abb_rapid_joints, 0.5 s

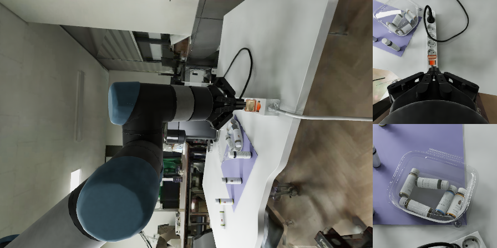R joints -248 -78 126 -140 -65 -84, 394 -335 112, 40 12 -91, 29 -96 0, 1. Camera -27 -500 283, 87 48 -9, -6 -8 -99
MoveAbsJ [-247.8,-78.4,125.9,-139.9,-65.2,-84.2], vmax, fine, tool0;
g_MoveTo 1.5;

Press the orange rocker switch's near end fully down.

MoveAbsJ [-244.9,-73.2,126.6,-146.1,-65.5,-83.2], vmax, fine, tool0;
g_MoveTo 0.0;
